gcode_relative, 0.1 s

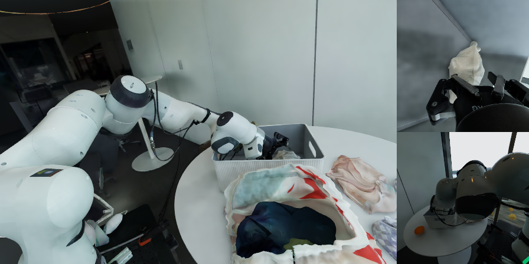R 768 121 56, 67 -15 -73, 72 -15 68, 88. Camera 188 -392 556, 36 85 -40, 87 -46 -20

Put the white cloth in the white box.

G91 G1 X0.1 Y-0.8 Z-2.9 A-0.3 B-1.1 C-0.1 S88.0
